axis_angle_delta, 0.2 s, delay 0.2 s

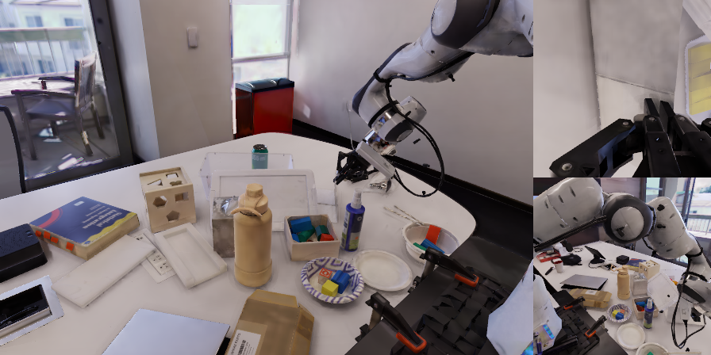R 623 -349 95, 47 34 -82, 67 47 58, 8. Camera 35 516 639, 65 -60 -47, -67 -75 2

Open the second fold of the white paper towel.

position: -3.2 -2.6 -1.9; rotation: 0.56 -0.83 -0.06 25.4; gripper: 0.0
